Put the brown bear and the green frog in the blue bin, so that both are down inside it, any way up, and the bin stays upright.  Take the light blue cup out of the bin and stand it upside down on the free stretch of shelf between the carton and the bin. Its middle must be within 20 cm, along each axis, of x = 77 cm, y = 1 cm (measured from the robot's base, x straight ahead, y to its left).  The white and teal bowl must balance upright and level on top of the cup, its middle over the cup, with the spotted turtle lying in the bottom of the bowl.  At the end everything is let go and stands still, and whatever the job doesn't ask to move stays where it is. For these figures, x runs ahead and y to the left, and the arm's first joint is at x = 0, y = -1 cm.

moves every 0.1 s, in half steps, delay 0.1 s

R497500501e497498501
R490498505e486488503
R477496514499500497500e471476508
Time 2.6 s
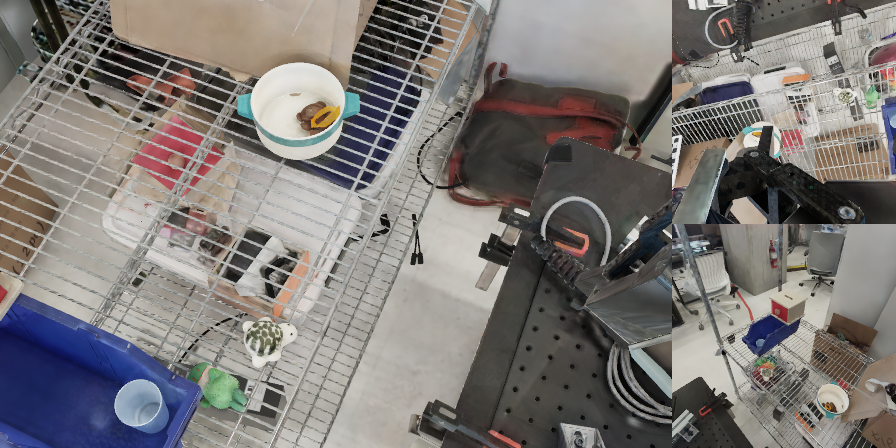C563 R542594297487596524436510424088e668543260

R459494524499502494500e448460514
R438490538498502492500e421442523
R418488554498502492500e396428533
R401492570498504489500e371420546
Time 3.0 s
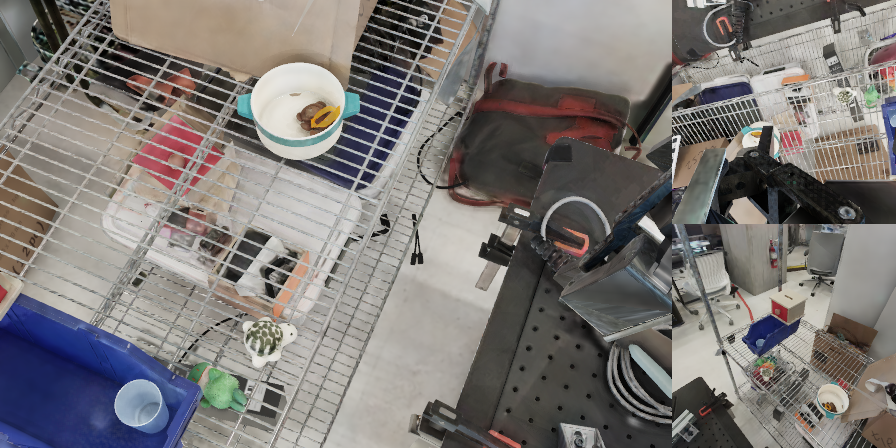C563 R538594298488597523436510424088e664540261

R387500584496504488500e351418559
R375510598494504484500e332420573
R364524613494506484500e317428590
R357540627491506485500e305442605
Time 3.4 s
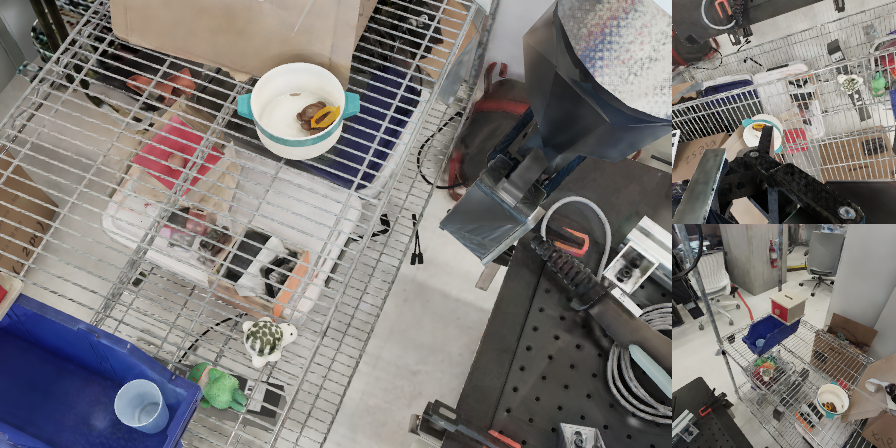C563 R525595309493597522434512426088e647530267

R355558642491506485500e300460619
R356576655488508485500e297480632
R361596665490508486500e300502643
R370616673490510486500e306526651
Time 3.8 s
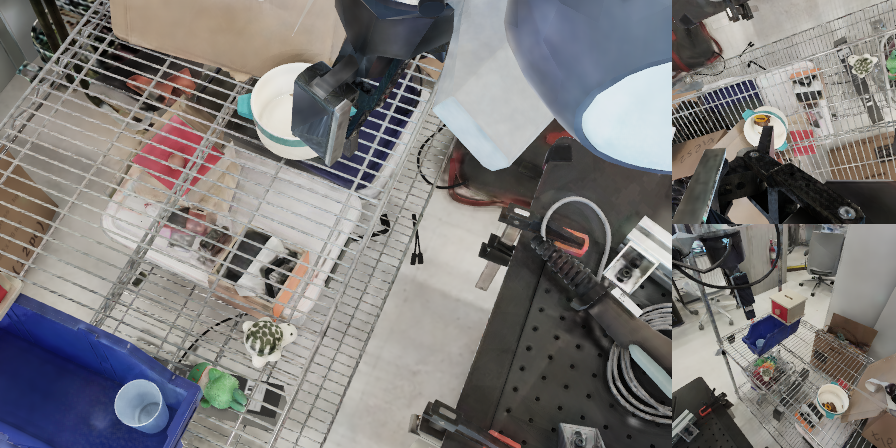C563 R507604328500598517432513428088e622524282

R382636681490510486500e316550655
R397652681490510486500e327572655
R412666679490510489500e343590656
R429674675489512491500e363606652
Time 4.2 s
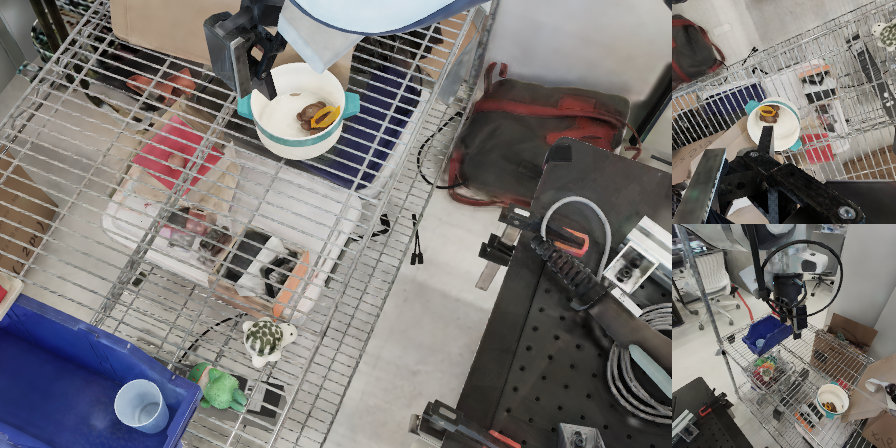C563 R494625353508599512428514432088e598529302

R444680666491510492500e381618645
R461680653493510493500e400626635
R475678640493510493500e418630621
R488668627494508494500e434628607
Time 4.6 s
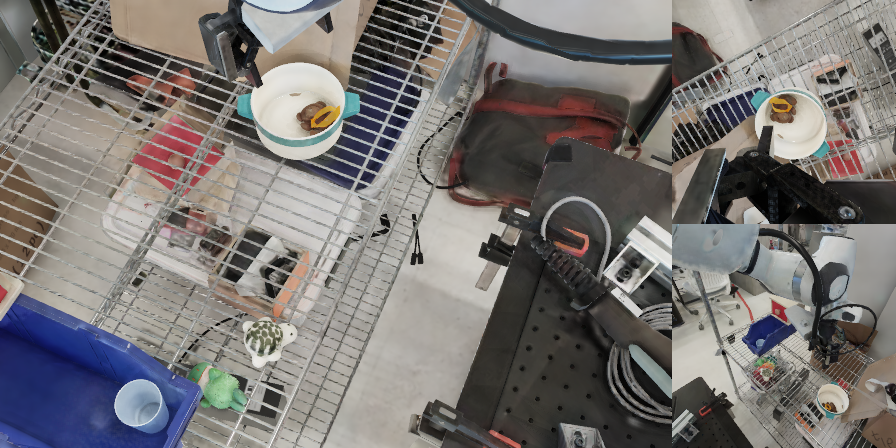C563 R490653376514599505424514436088e581544322

R496654611496508495500e448622593
R501636598499506494500e460612577
R503612580499506497500e471596560
R501584565499504497500e478578545
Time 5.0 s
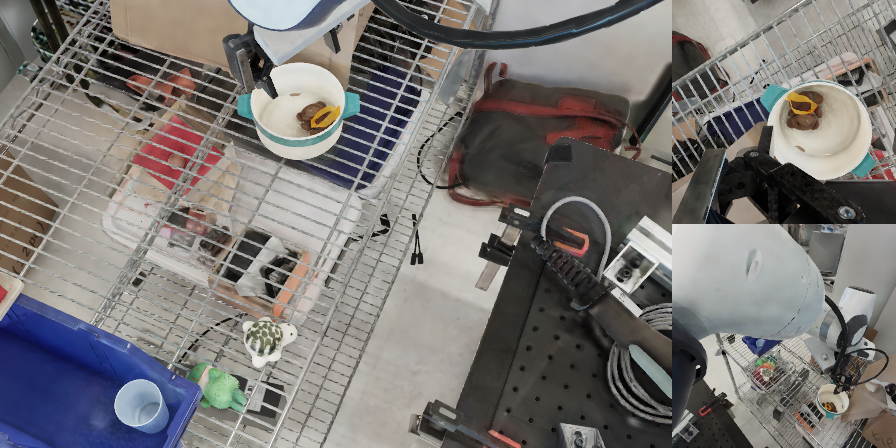C563 R492678390518598501422515440088e574560335

R496552547e486554529
R493522533e490532515
R489502524
R491492518
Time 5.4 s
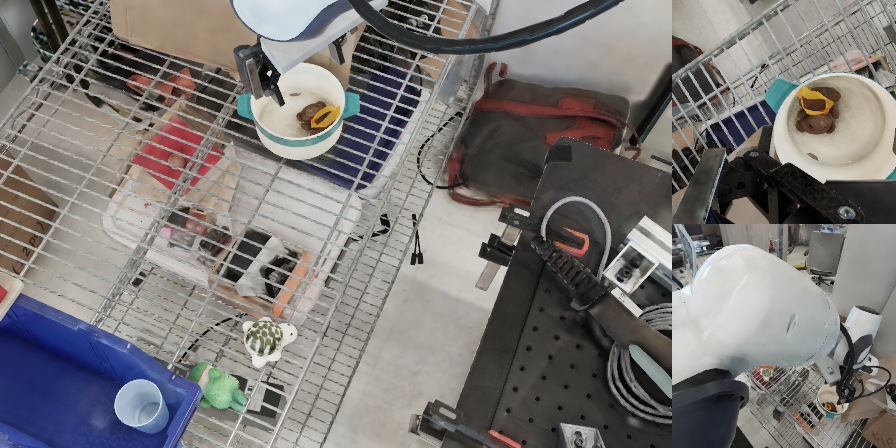C563 R493688395519598498420514441088e572568340

R495490516
R496492514
R497494512
R498496511
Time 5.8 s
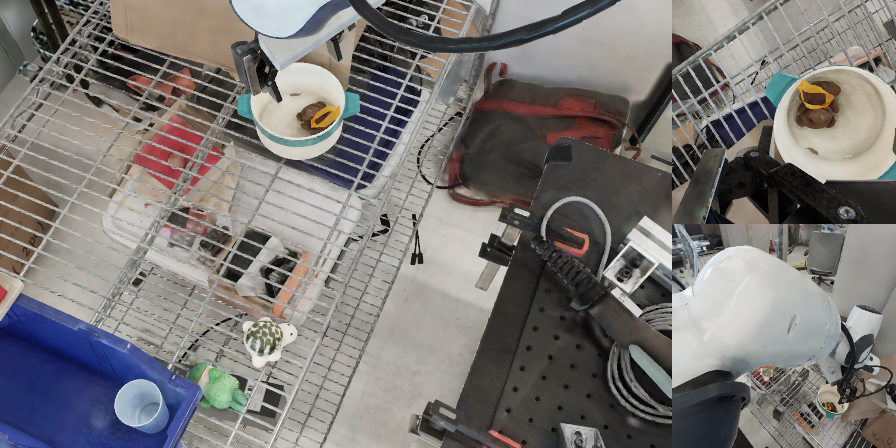C563 R492687396518598499420514442088e572568340

R498498506
hold
hold
hold
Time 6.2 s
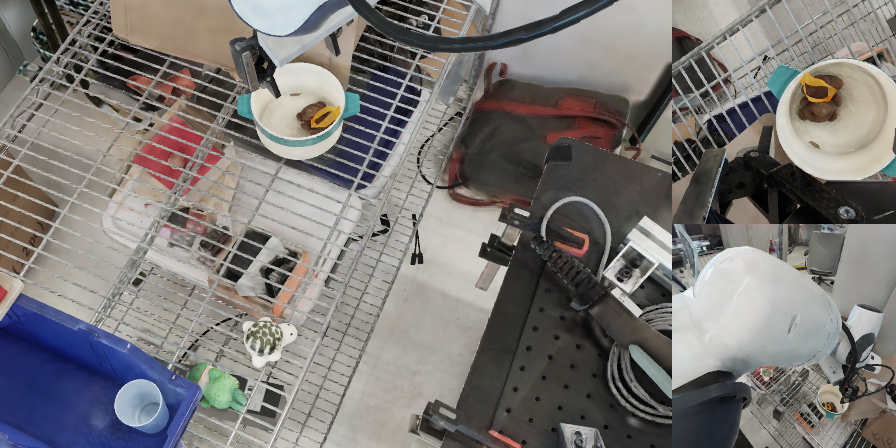C563 R492687398518598501421515441088e572569340

hold
hold
hold
hold
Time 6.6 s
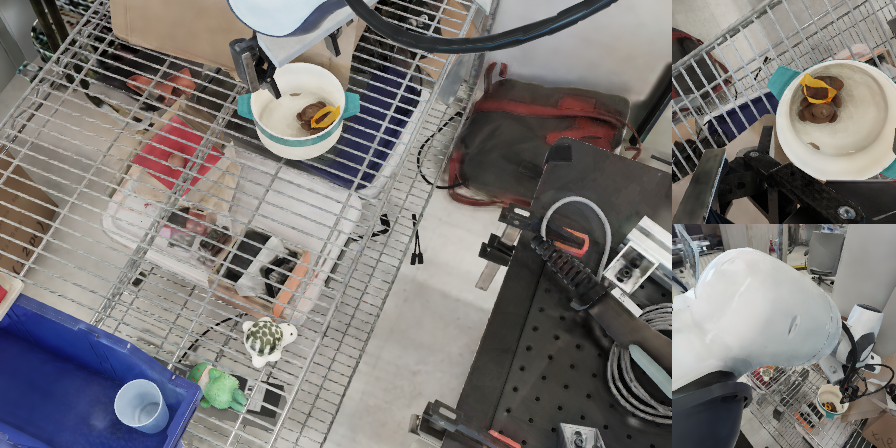C563 R492687397519598500421515441088e571569340

R504508498500498500466
R504520498500496500466
R509544496500490500469
R510566495502486501480
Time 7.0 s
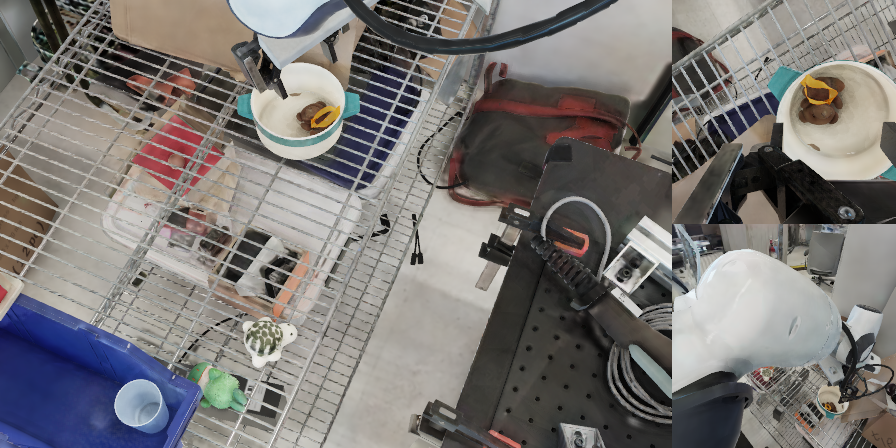C563 R492688397520598500422516440069e571570341

R509580496501484503491
R508588498502484504500
R509580501502490504500
R508572503502494504500
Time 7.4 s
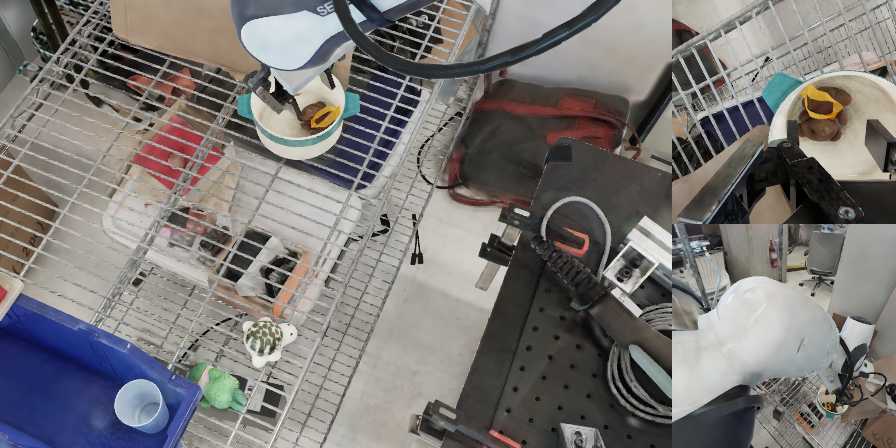C563 R493699397521598501427516434054e570574342

R505556503
R502544504
R500536507
R499532509
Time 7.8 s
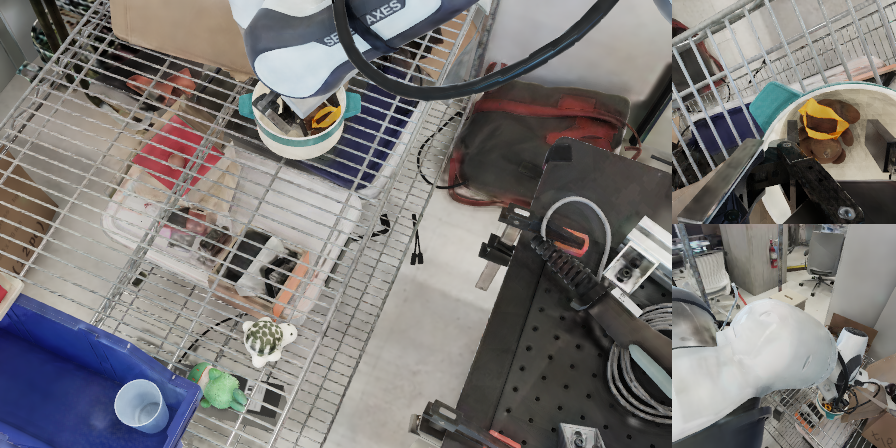C563 R495707396521598501428516433054e569578343

R496522510
R497520508
R497520508
R497520508
R497520508
R497520508
R500520504
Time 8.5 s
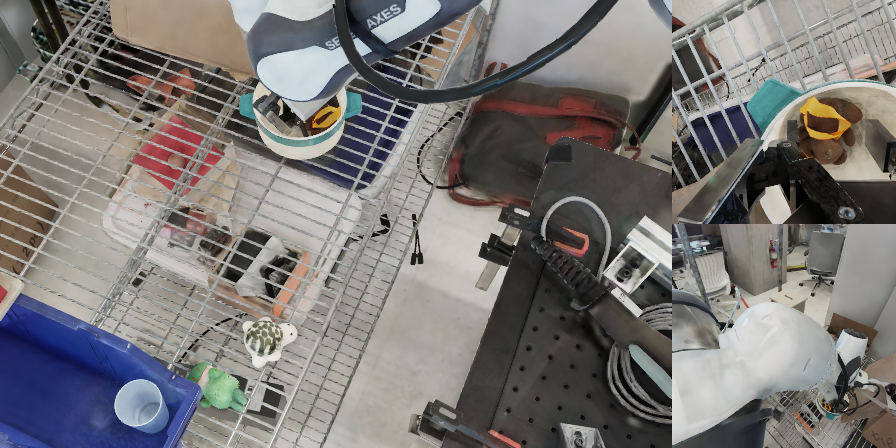C563 R495708396520598502428516432054e569579344

R501520503
R501520503
R501510503498502506500
R502498504496502510500
R502502504496502510500
R504504500495502508500
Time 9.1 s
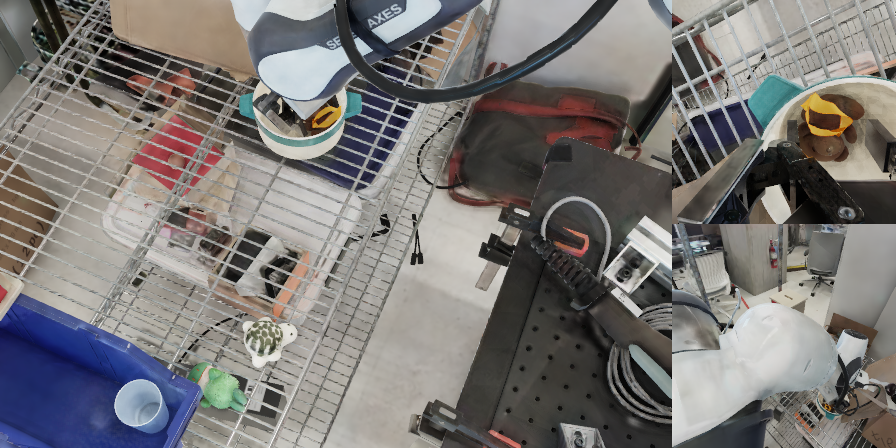C563 R495709397519598502428515432054e569579344

R503506495496502507500
R501510491496502507500
R499510490496502507500
R499508490496502507500
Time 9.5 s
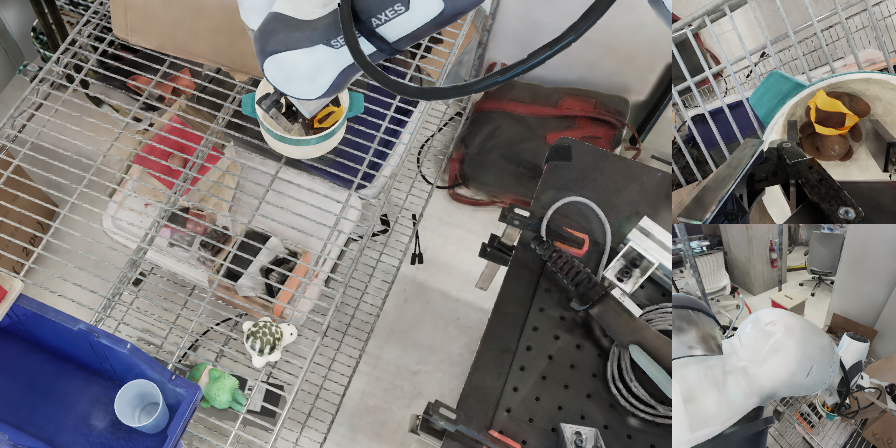C563 R495710398518598502428514432054e569580345

R500504493496502507500
R499498494497502505500
R499496494497502505500
R499496494497502505500
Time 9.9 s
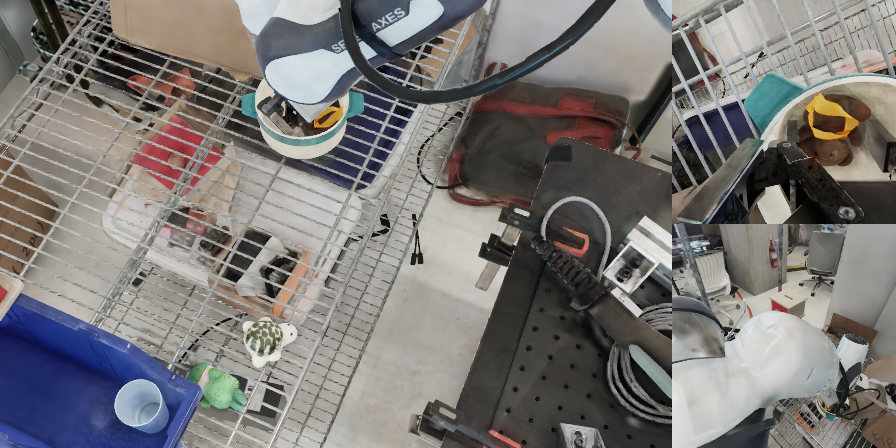C563 R495711398518598501428514432054e569581345

R499496494497502505500
R500496493497502505500
R501496491495502504500
R504496490
R504496490
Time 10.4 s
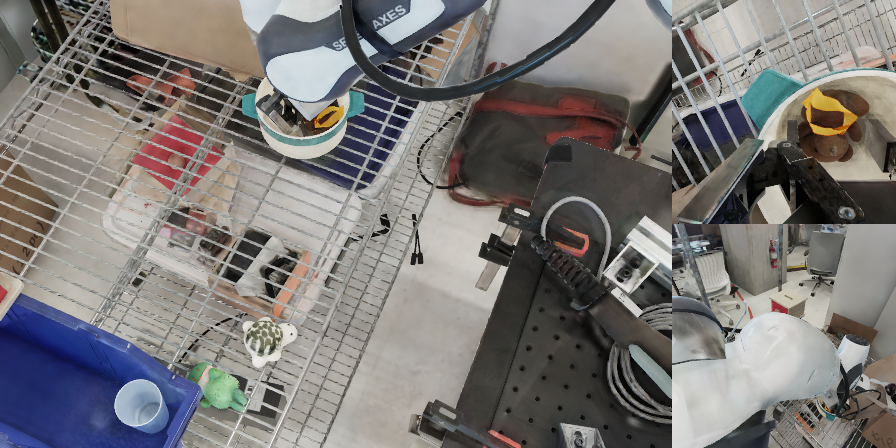C563 R494711398516599501427512433054e570581345

R504494493
R504496493
R503496495
R502496497
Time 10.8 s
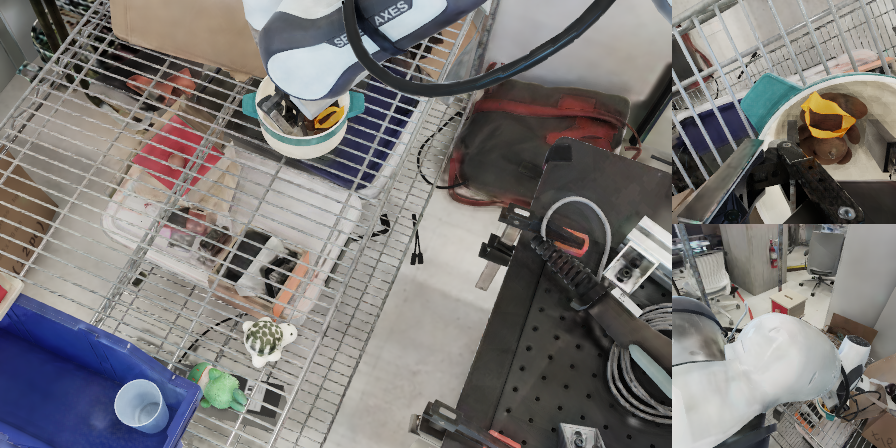C563 R495711397515599499427511433054e570580345

hold
hold
hold
hold
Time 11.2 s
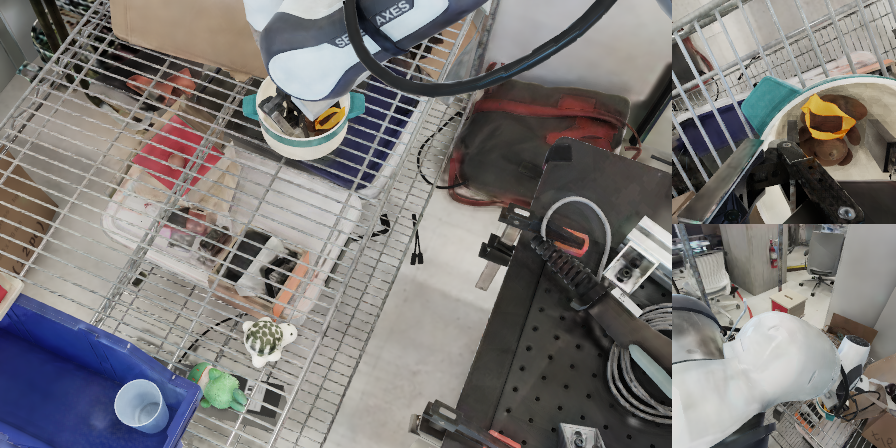C563 R495711397516599499427511433054e570580345

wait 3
R499500502500500500460
R499500502500500500460
R499500502500500500460
R499500502500500500460
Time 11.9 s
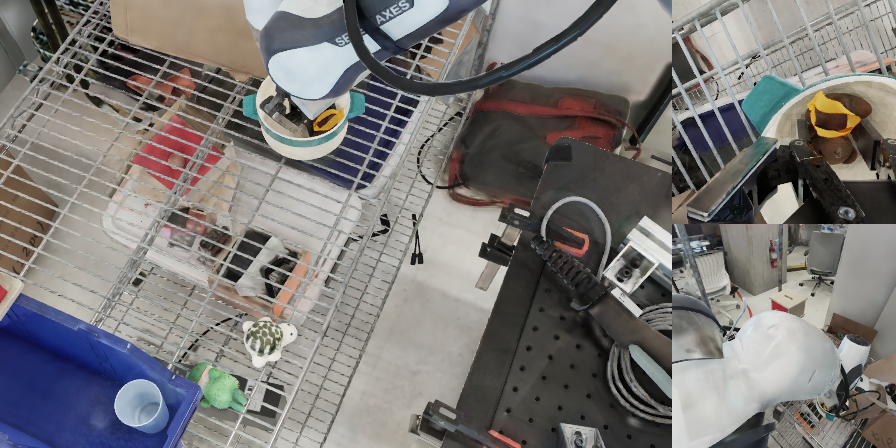C563 R495711397515599499427511433039e570580345

R499502502500500500462
R499502502500500500462
R500502500500500500462
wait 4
R499488502
R497476501
R496452500502502501490
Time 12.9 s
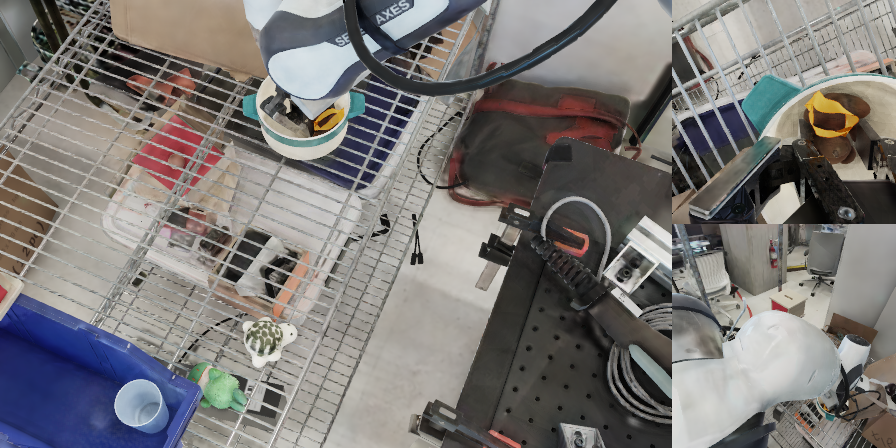C563 R495710397515599499427511433037e571579345

R496432500502504501490
R489406484502514501490
R487388465503524502490
R472378428505536503490
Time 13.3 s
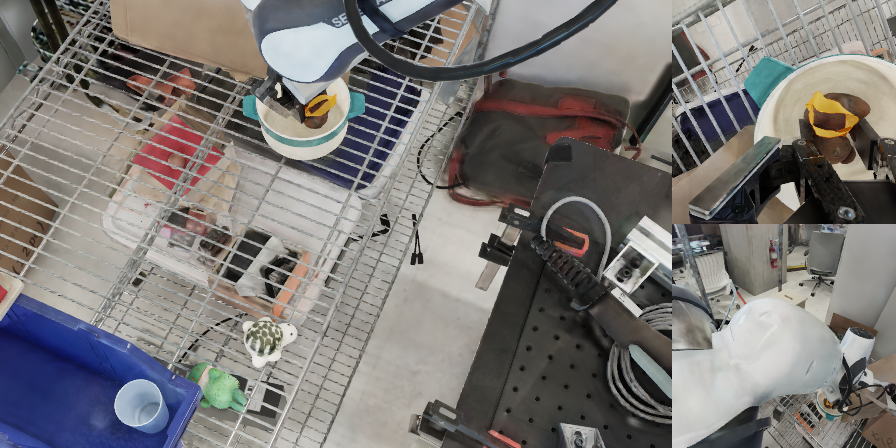C563 R492702398512599500425509435037e571575344

R461376397507546504490
R451384372507552504490
R447392357508554505490
R444406353508558505490
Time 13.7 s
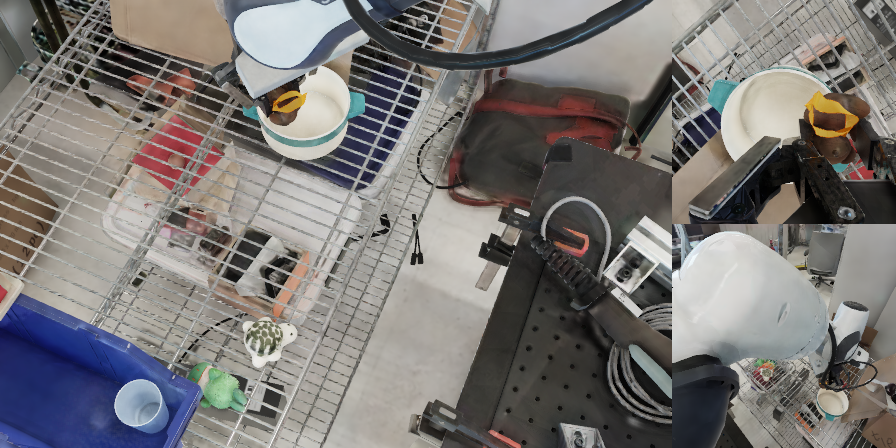C563 R482685385506600500413506451037e572564337

R443414355509560508490
R439426357508562510490
R436432359508564514490
R431440359506564516490
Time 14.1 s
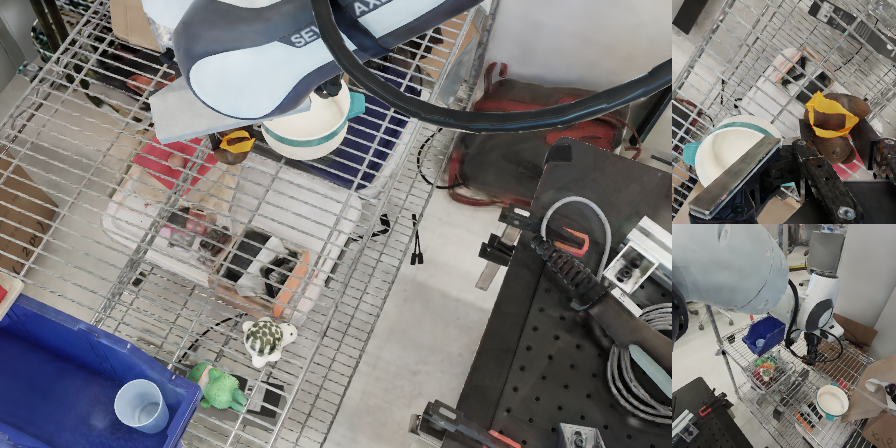C563 R471672363502600501403502477037e571554326

R428446359505564515490
R427454358505564515490
R424460359502564515490
R421472360502564515490
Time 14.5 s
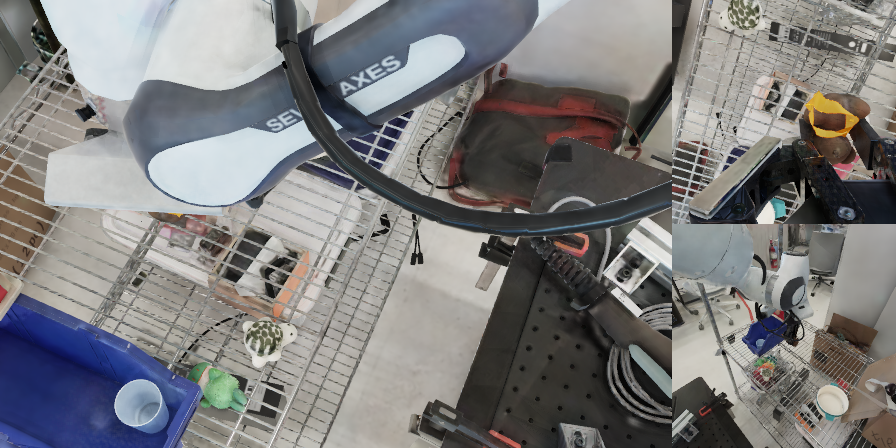C563 R458664340495600503400494507037e569550316

R418480360501564517490
R415498362501564517490
R407510363499562516490
R406544372498560518490
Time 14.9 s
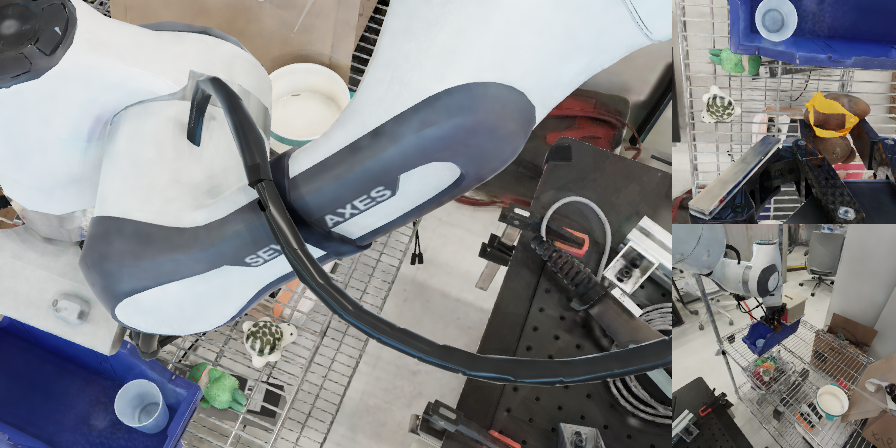C563 R447661316488599505407487536037e565550306

R403574381498558518490
R416606413498552515490
R429626440499546513490
R443618473501538513490
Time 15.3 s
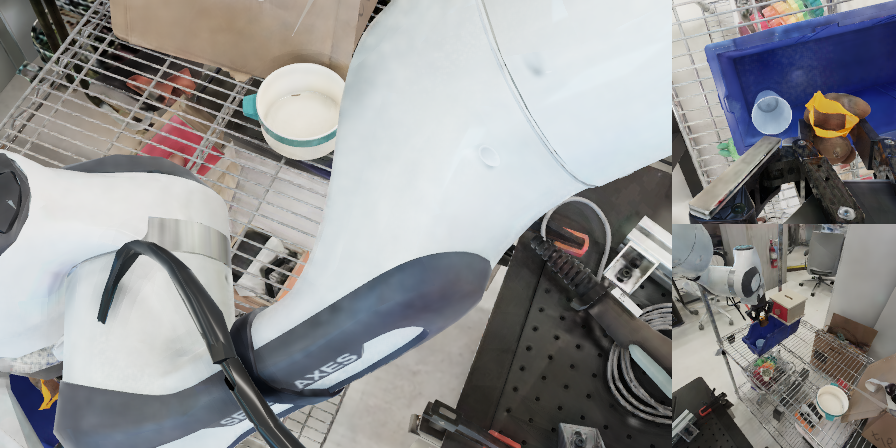C563 R438670296482598505421483559037e558556298

R456602495502530511490
R465562506505520508490
R470530509506512506490
R473506509506508506490
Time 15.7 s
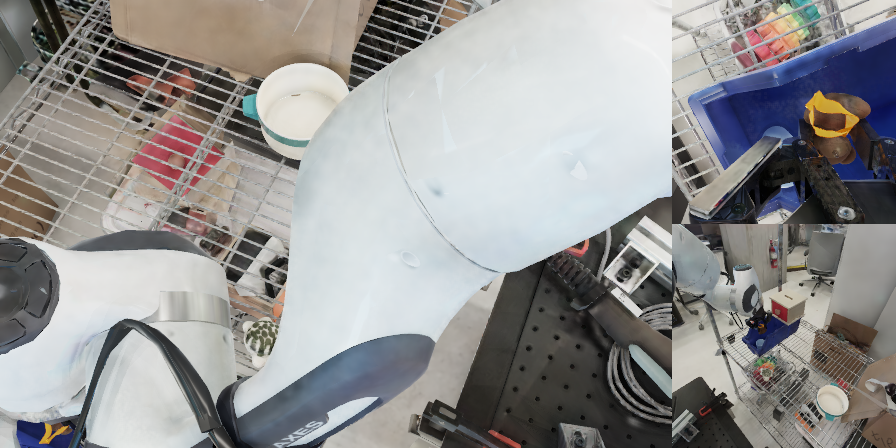C563 R435685293480598505430482569037e552565295

R475498505507506504490
R479500503507504504490
R482502503508504503490
R486506500506502502490
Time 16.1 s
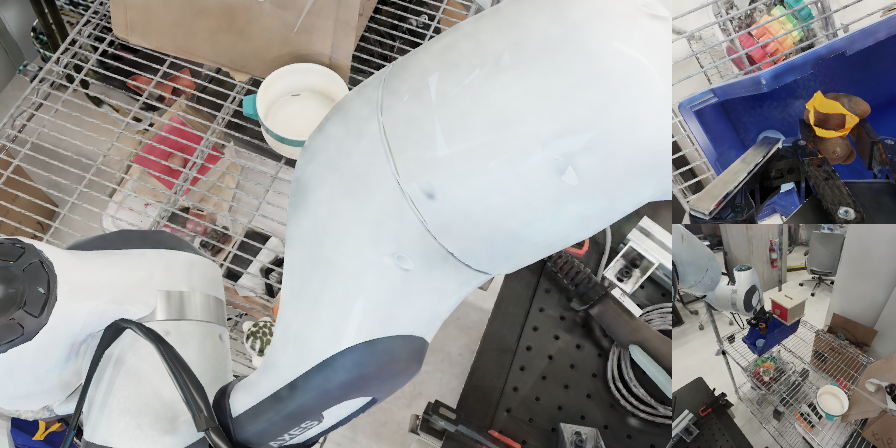C563 R433684294478597507432480570037e552566295

R490508501
R494506501
R498504503
R500500504
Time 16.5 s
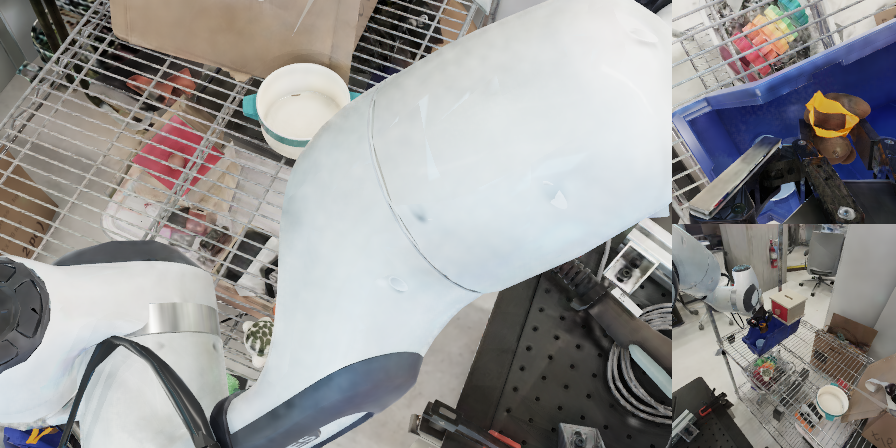C563 R432685294478597509432478570037e551567294

hold
R504496500
R506498499
R506498499
